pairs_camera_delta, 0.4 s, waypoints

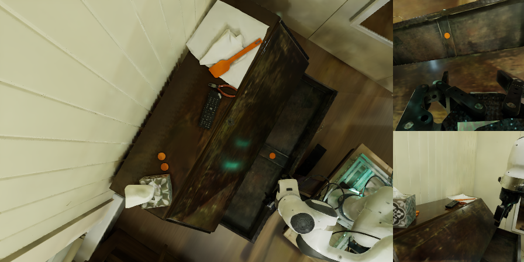R 320 224 1368, -3 -19 98, -66 74 12, 88. Camera 1672, 0 -5 -100

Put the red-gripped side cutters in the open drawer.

position x=-10 y=-30 z=+1 grip=-13
